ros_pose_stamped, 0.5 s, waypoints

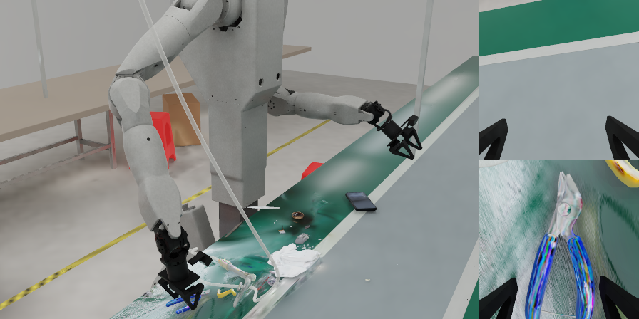R 287 -683 13, 3 18 -98, 98 -20 -1, 74. L 600 287 229, 80 6 -60, -3 -99 -15, 89. Base. Camera 1112 -1623 879, -53 78 -34, 83 56 0
right_pose: {position: {x: 0.2869, y: -0.6825, z: 0.0132}, orientation: {x: -0.773, y: -0.628, z: -0.067, w: 0.060}}
right_gripper: {position: 0.0736}
left_pose: {position: {x: 0.6002, y: 0.2866, z: 0.2292}, orientation: {x: -0.893, y: 0.047, z: -0.443, w: 0.059}}
left_gripper: {position: 0.0890}
base: {forward: 0.0000, left: 0.0000, turn_left: 0.000}

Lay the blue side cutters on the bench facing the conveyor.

right_pose: {position: {x: 0.2856, y: -0.6823, z: 0.0120}, orientation: {x: -0.777, y: -0.623, z: -0.067, w: 0.061}}
right_gripper: {position: 0.0336}
base: {forward: 0.0000, left: 0.0000, turn_left: 0.001}
